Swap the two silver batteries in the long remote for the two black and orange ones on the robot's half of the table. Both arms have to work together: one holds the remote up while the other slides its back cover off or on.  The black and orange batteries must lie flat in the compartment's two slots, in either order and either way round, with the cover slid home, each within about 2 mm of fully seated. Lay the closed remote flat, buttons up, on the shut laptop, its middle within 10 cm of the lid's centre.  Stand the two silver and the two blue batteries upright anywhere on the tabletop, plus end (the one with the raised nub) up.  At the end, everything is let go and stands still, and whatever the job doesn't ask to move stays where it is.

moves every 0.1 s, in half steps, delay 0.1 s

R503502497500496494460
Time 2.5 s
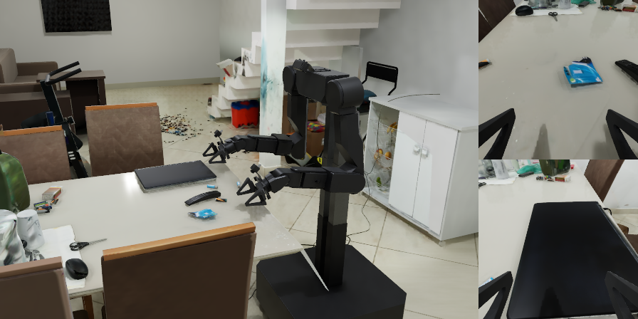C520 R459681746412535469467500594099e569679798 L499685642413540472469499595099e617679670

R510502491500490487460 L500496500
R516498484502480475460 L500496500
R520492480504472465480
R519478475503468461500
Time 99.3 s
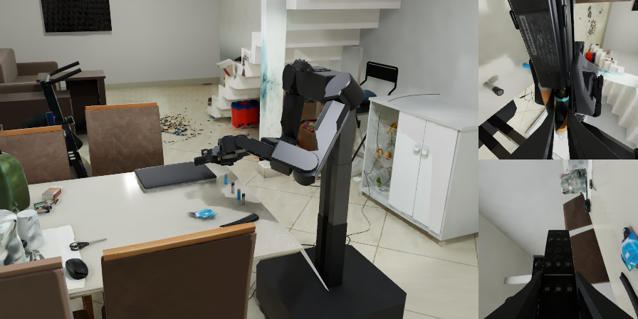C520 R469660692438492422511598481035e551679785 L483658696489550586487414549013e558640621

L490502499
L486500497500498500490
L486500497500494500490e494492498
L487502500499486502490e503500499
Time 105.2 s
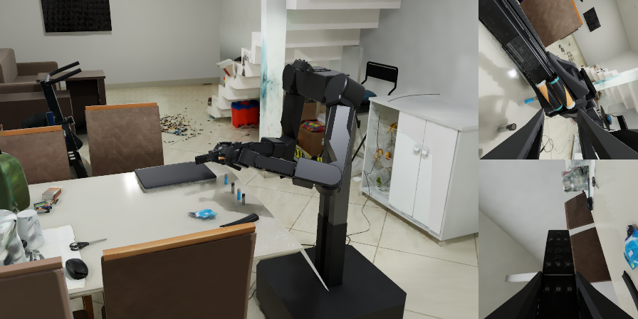C520 R470659692439491422510597480035e551679785 L486656688458524587540418541036e580653622

R497502501 L483508513
L488504511
L489500507
L492500504
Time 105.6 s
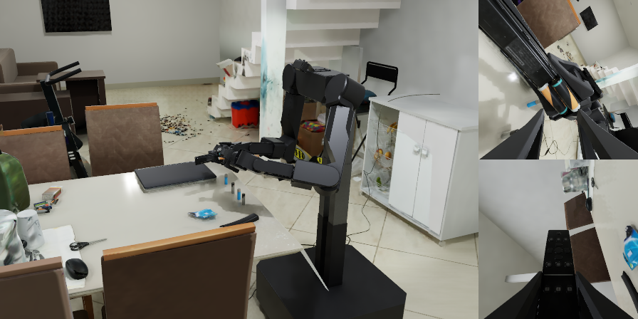C520 R470659692438491422511597480035e551679785 L485657690458522588543419541036e579655624

L495500502
L495498502
L496498501
L495498502
L495498502
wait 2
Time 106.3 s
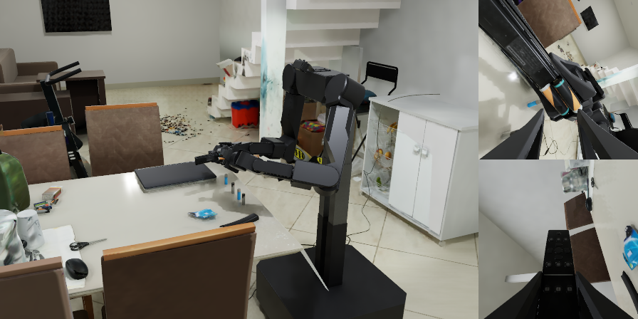C520 R470659692438491422511597480035e551679785 L485658690458522588542419541036e578655624

L496496499
L498496499
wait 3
L500498500499500502490
L497500501499500502490
L494500504500500500495
L493500508
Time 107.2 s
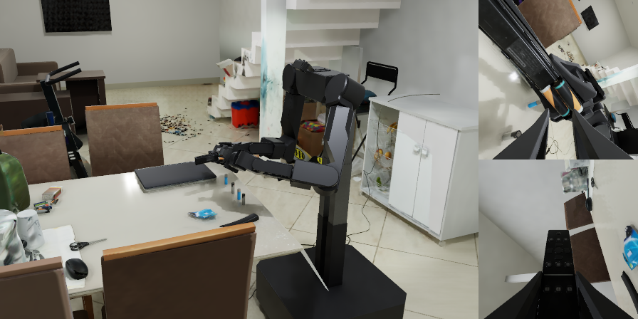C520 R470659692438491422511597480035e551679785 L484658690458523588543420541025e578655624

L489502513
L488506517
L486506521
L488506521
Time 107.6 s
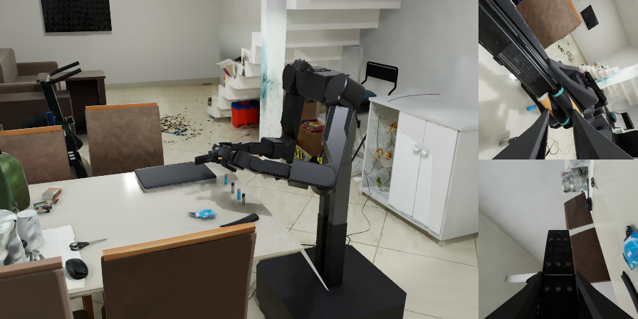C520 R469659692438491422511597480035e551679785 L482658693458523588543420541025e576655626

L491504518
R503500497 L495502521
R506500494 L496500518
R506500494 L498496518
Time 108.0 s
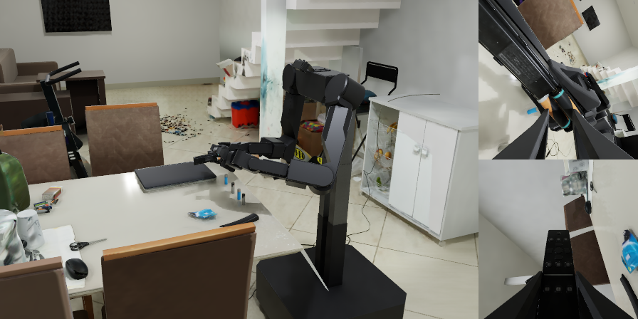C520 R468660693437492423511598481035e551679786 L481659695458523587542420542025e574656627

R507498492 L498494516501502503493
R507498492 L498494516501502503493
R507498492 L498494516
R509494493 L499494515
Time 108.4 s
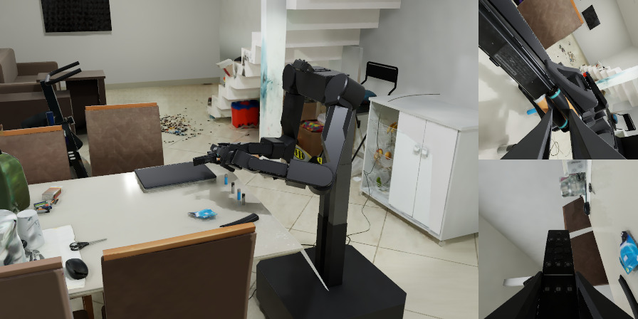C520 R468661694437492423511598481035e551679786 L480659695458524588543420542018e574656627

R510494491 L500494513
R510494491 L501494509
R510492491 L505492498503500499500
R510494491 L512490485
R510492491 L521490469509496486500
R506492494 L528488463514494473500
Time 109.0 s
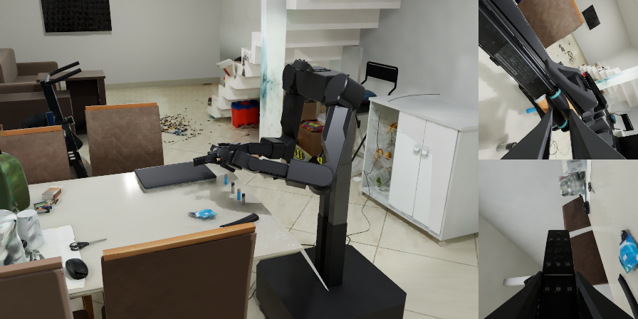C520 R469661693438493422511598482035e551679786 L481659694458523588539418541018e574656627

R497492503 L528490468516490466500
R493496508 L528496480520488461500
R494498506 L528500493516494472500
R494500504 L523500495510496482500
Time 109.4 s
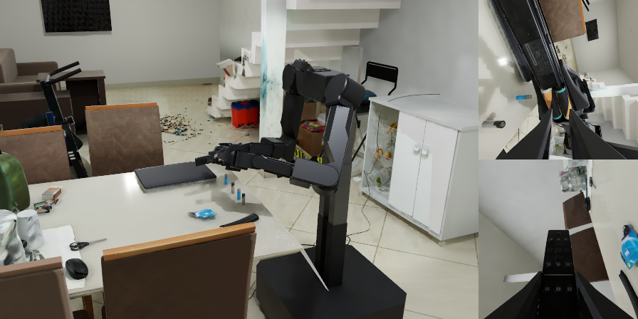C520 R470660691439492421511598481035e551679785 L484657689458523588515406532018e578655624

R496500505 L515498495505498491500e518510504
R497500503 L514500496e515510505
L509502499
L509504503
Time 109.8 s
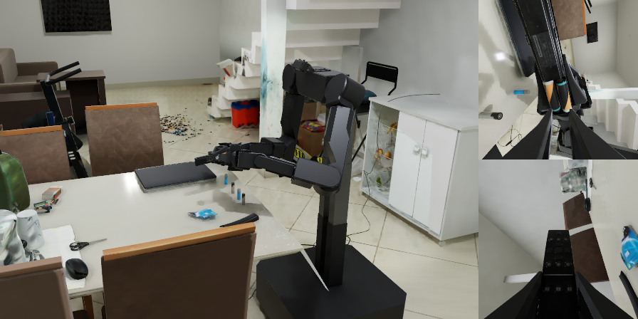C520 R469660692438492422511598481035e551679785 L485657688458523588509405530018e580655624

L509502503
L509502503
L508502503
L504500499
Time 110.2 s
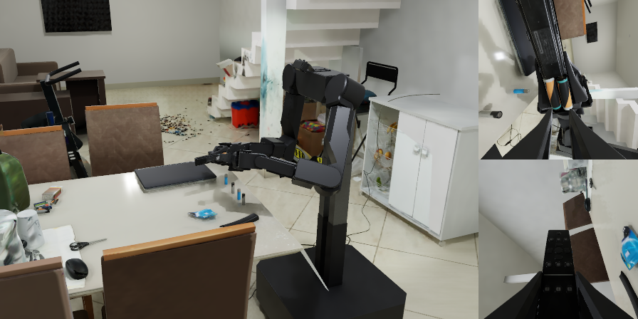C520 R469660692438492422511598481035e551679785 L486657688458523588509405529018e580656624

hold
hold
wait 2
L505506491493498495540
L509512482486498491540
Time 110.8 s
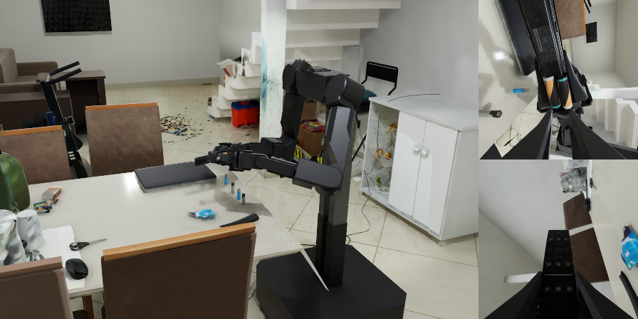C520 R469660692438492422511598481035e551679785 L486657688458523588508405529025e581655624

L519526458470498483531
L524536438456498474511
L529536423446498472500
L528528416441496475500
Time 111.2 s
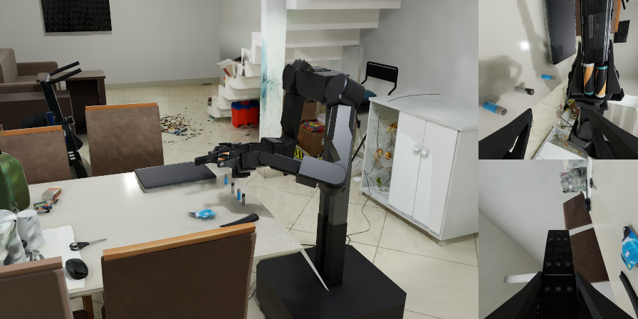C520 R469660692438492422511598481035e551679785 L491666679462549579490414549062e583649617

L535536415440492472500
L536542417440488472500
L537542413438482476500
L539544408436480477500e482456479
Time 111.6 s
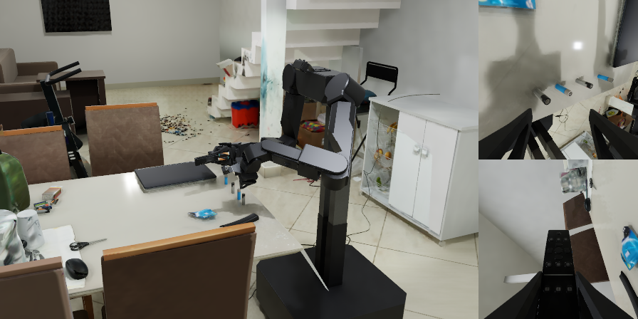C520 R469660692438492422511598481035e551679785 L499676660471584546467447578062e581637608

L540546410439478480500e483468488
L537548420444476484500
L530544434455480490500
L521540446465484492500
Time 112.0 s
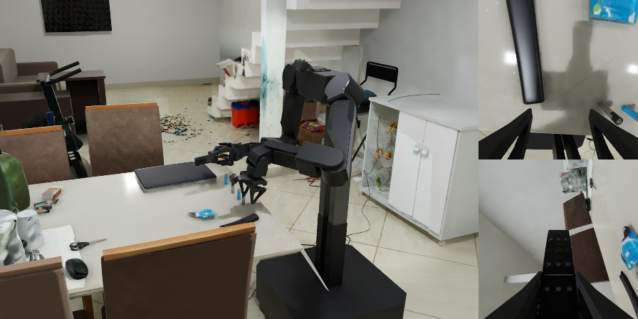C520 R469660692438492422511598481035e551679785 L507687643480598502447487584062e578632606

L508534460478490496500
L502532477491496497500
L496522482494496500500
L497518490
